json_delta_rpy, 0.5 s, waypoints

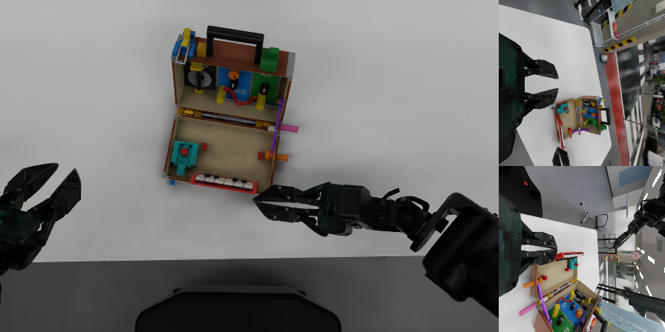R 374 -32 78, 13 90 -42, 99 -15 -1, 0. L 399 272 198, 69 -18 -71, -26 -97 0, 27. Camera 303 -1 843, 17 -1 -98, 2 -100 2

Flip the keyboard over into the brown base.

{"right": {"position": {"x": 28.4, "y": -0.4, "z": 14.6}, "rotation": {"roll": 0.6, "pitch": -0.5, "yaw": 0.0}}, "left": {"position": {"x": -1.1, "y": 0.0, "z": -0.8}, "rotation": {"roll": 0.1, "pitch": 0.1, "yaw": -0.1}, "grip": 0.30}}
